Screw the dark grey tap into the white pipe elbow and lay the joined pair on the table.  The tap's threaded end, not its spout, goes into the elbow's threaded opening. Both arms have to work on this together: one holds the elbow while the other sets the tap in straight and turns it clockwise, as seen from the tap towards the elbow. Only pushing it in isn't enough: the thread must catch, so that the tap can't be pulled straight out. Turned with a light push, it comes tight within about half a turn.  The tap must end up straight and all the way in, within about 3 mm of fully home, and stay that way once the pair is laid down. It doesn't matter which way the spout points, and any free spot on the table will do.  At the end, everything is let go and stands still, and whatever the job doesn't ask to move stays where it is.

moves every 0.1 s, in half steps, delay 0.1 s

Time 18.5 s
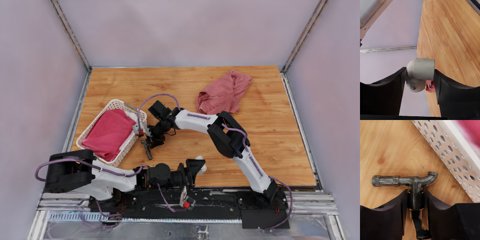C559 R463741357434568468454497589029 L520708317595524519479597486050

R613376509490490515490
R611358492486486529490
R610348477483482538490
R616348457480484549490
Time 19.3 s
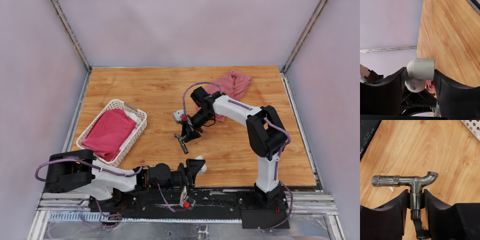C559 R502723356429556458451504587029 L520708317595524519479597486050

R528404457487496545490
R511416471490498536490
R501426480492500532490
R496432490495500527490
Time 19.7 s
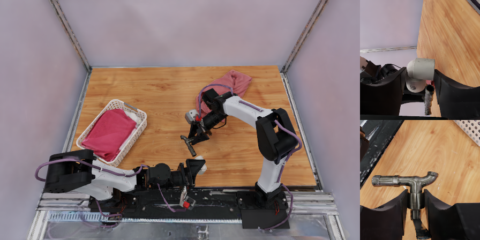C559 R507719351425547454449502586029 L520708317595524519479597486050

R493434490495500524490
R495434491495502524490
R493434493494502522490
R493438496495502521490
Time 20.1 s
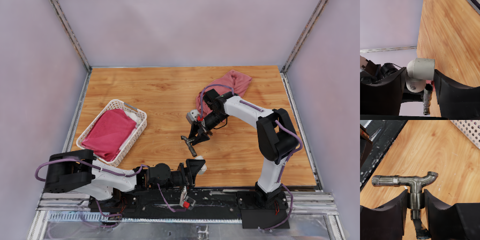C559 R508717350424545453448501586029 L520708317595524519479597486050

R493452496495502518490
R490468498497500514490
R490480501498500510490
R493490504
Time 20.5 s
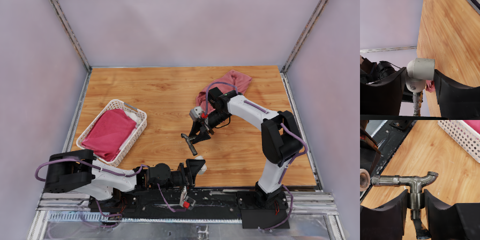C559 R507712349420538453449499586029 L520708317595524519479597486050

R494494505
R497498506
R498502504
R500504503
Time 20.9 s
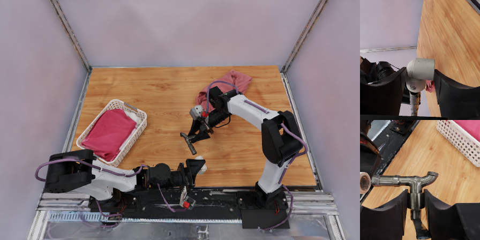C559 R507710349419536453449498586029 L520708317595524519479597486050

R500504503
R500504503
R500504503
R500506503
R500506503
R500504503
R500504503
R500504503
R500506503
R500506503
R507514493496500498490
R513522485487500498490
R515522483487500498490
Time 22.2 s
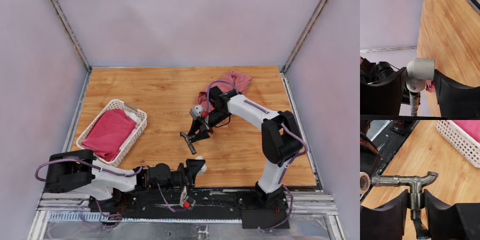C559 R506710349419536453449497586029 L520708317595524519479597486050

R518520475487500498490
R520518462486500497490
R518516461486500497490
R518510461487500498490
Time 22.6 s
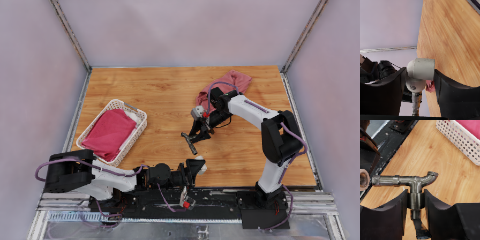C559 R508712349419536453449499586029 L520708317595524519479597486050

R515498464493500501490
R517494462
R517494462
R515494464
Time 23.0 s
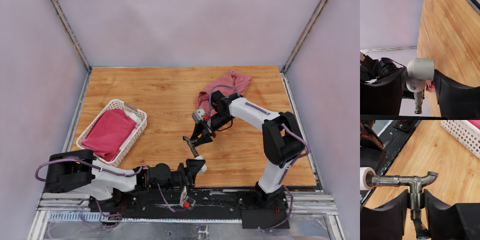C559 R510713345420536452449501586029 L520708317595524519479597486050

R514498468
R512500472493500501490
R511502473492500500490
R509502475490500498490
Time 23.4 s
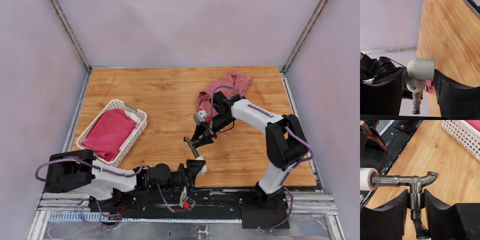C559 R510712344419536453449499586029 L520708317595524518478597486050

R509502475490500498490
R509502475492500500490
R509502478492500500490
R509504483493500498490 L497498506
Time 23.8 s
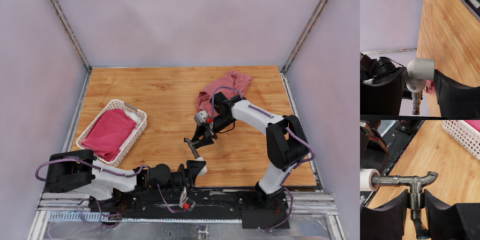C559 R510712343419534453449499586029 L520708316596524517478597486050

R507504490495500494490 L497498508
R504504496 L497498506
R504504496 L498498504
R504504496 L498498504
R504504496 L498498504
R504504496 L498498504
R504504496 L498498504
R504502496 L498498504
R504502496 L498498504
R504502496500500492490 L498500504500498503490
R506502497503498486490 L497500503497498506490
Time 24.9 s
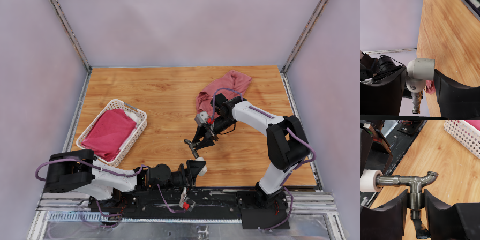C559 R511712342419533452449501586029 L520708316595524517478597486050

R504502499506498483490 L497500503497498508490
R506500500509498480490 L496500504494498511490
R504500502513498476490 L496502504493498513490
R503500503516496474490 L494504503491498514490
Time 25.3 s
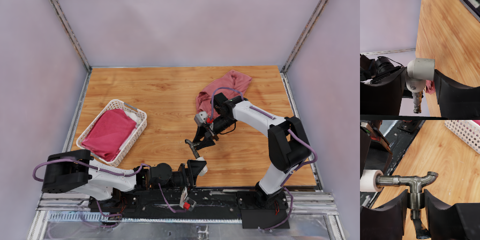C559 R512711342420537453450503587029 L520708316595527517475596485050

R501502504518496469490 L493506504491498514490
R503502506519496468490 L493506504491498517490
R503502506519498465490 L493508504488498519490
R504500507522498462490 L493506504488498522490
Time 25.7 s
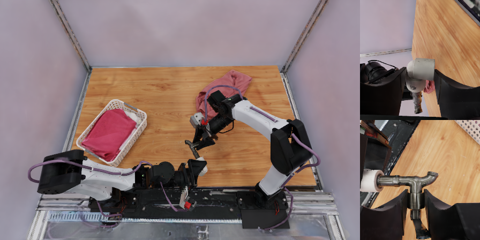C559 R512710341426549454449504586029 L520708316593533516469594483050

R504498510525498457490 L491506505487498524490
R504498510528496454490 L491506505485500525490
R505498509528496451490 L491506503484500529490
R507500507528498449490 L490508501482500531490
